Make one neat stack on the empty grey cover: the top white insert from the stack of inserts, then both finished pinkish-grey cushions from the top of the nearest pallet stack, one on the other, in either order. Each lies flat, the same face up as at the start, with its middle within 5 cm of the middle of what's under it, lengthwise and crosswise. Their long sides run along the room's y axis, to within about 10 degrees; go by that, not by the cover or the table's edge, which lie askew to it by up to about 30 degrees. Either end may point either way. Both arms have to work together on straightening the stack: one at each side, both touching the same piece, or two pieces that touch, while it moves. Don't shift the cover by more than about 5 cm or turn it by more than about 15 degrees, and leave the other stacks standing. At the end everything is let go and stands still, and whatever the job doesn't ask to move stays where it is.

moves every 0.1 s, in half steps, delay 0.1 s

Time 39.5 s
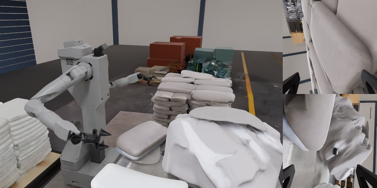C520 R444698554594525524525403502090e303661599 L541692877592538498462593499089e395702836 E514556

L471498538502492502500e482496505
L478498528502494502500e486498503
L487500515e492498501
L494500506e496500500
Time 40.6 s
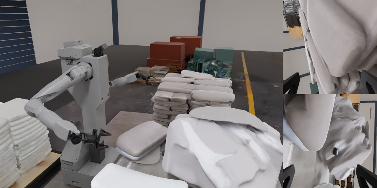C520 R444698554594525524525403502090e303661599 L536694885592540504460592500089e392702837 E514556

L550536501
L546522505
L543516507
L536508506
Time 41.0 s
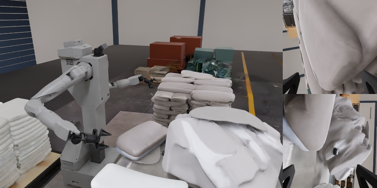C520 R444698554594525524525403502090e303661599 L545703885591540504460591498089e399702836 E514556

L532502504
L530498502
L530498502
L530498502
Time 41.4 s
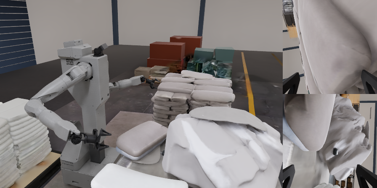C520 R444698554594525524525403502090e303661599 L550705886592540504460592498089e403702837 E514556

L528500504
L514502503500500500484
L502506500500500500484
L496504500500500500474
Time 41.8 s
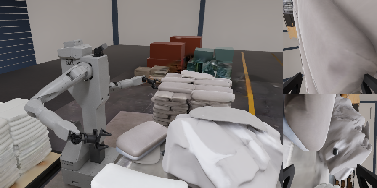C520 R444698554594525524525403502090e303661599 L554705886592540504460592498077e407701837 E514556

L494500498500500498484
L496496498500500498478
L498490500500500498486
L500488502502500498460
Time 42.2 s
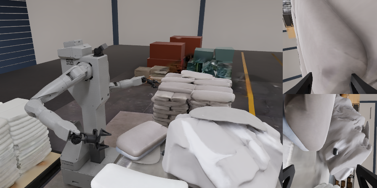C520 R444698554594525524525403502090e303661599 L553707886591541504459591498051e406701837 E514556

L502490502502500498460
L504490500500500498460
L504490502500500498460
L502490502
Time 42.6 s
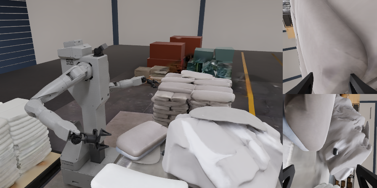C520 R444698554594525524525403502090e303661599 L552707886591541504459591498049e406701837 E514556

L502488500500500496490
L502482500
L502474500500500494490
L502468500501500492490
L504464500499500490490
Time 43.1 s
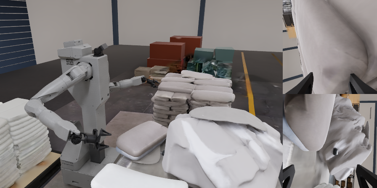C520 R444698554594525524525403502090e303661599 L552705886592540504460592499049e405701837 E514556

L504464500499500490490
L504474500500500494490
L504482498
L504490498
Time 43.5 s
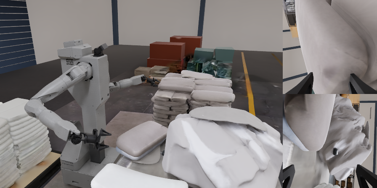C520 R444698554594525524525403502090e303661599 L552701886593537505463593499049e405701837 E514556

L504490498
L502490498
L502492498
L502494500
hold
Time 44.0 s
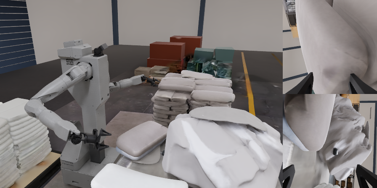C520 R444698554594525524525403502090e303661599 L552700886593536504464593499049e405701837 E514556

hold
hold
L491498483500510498490
L482496465500518498490
L472498444502528500490
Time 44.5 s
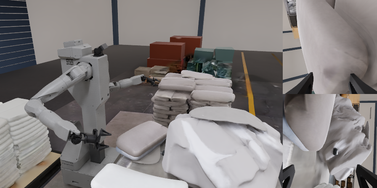C520 R444698554594525524525403502090e303661599 L552699884594535501465594499049e404701838 E514556

L466500434502532500490
L470502448500526502490
L472500448500524502490
L472494440502526502490
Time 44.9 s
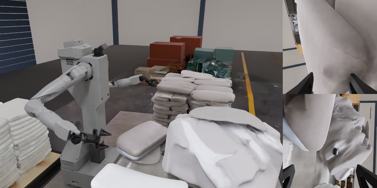C520 R444698554594525524525403502090e303661599 L546698873592534483466594506049e398701839 E514556

L472492438502526500490
L474492438502526500490
L474492434500526502490e468474532
L473492432500526502490e469468540
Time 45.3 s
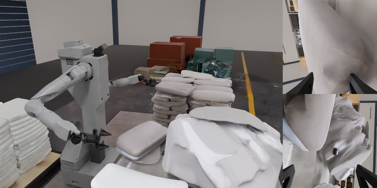C520 R444698554594525524525403502090e303661599 L542696861588533467469594511048e394699841 E514556

L476486435504526502490
L478486435504524502490
L481484429502524500490
L481486427502524500490e483458545
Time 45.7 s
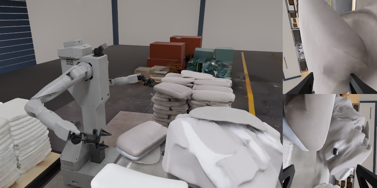C520 R444698554594525524525403502090e303661599 L537693847582534453471594517048e389694847 E514556

L481490431502524502490e484450553
L480490435504524504490
L481490433504522502490
L485488425500522500490e500464534
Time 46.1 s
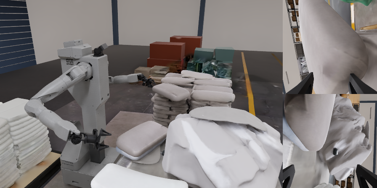C520 R444698554594525524525403502090e303661599 L534690834573534441474594522048e387688854 E514556

L485492427500520500490e501456540
L485494431502520502490
L487498433502518502490
L489494429500518500490
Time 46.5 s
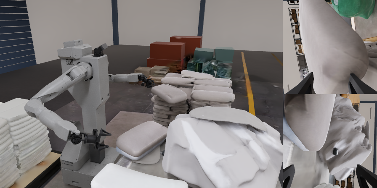C520 R444698554594525524525403502090e303661599 L531689819565534432477594525048e388682859 E514556

L491496428500518500490e518462531
L493494426500518500490e525454538
L493496430504518500490
L491502430504516500490
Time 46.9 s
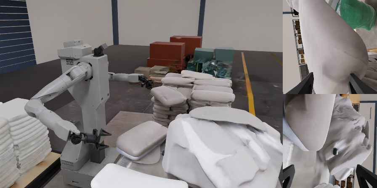C520 R444698554594525524525403502090e303661599 L530688805556533424480594527048e392677863 E514556

L493498428500514500490e531472520
L495496430500514500490e536464526
L497494432502516500490
L497494430502516500490
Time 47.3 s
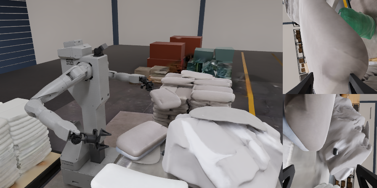C520 R444698554594525524525403502090e303661599 L528689791548534419483594529048e398673866 E514556

L499494430500514498490
L499494430500512498490e549472513
L503490430500512498490e555466514
L502492434502514500490
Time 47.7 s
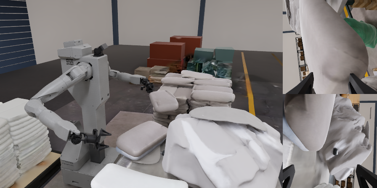C520 R444698554594525524525403502090e303661599 L527689776541533415485594530048e406671867 E514556

L501488432502514498490
L503488430500512498490
L503490432500510498490
L506488433500510496490e553498486
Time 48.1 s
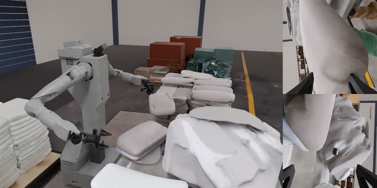C520 R444698554594525524525403502090e303661599 L526690761532534411488594531048e416669866 E514556

L507486429500512496490e553504480
L508486433502512498490
L509486431500512498490
L507486423498512498490
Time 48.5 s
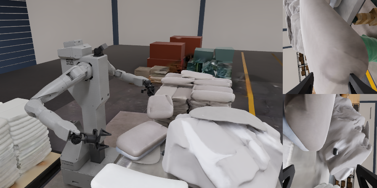C520 R444698554594525524525403502090e303661599 L526689749526534410491594533048e425671862 E514556

L501490424498512498490
L503492424498512498490
L503492426498512498490
L503492428498512498490e545522455
